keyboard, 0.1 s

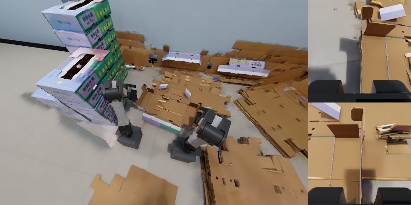R 374 812 354, 24 74 63, 92 3 -39, 13. L -185 817 599, 42 70 57, 89 -19 -41, 12. Camera 959, 0 83 56, 100 0 0

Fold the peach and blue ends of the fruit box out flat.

R> r1 s1 x13 L> d1 x12
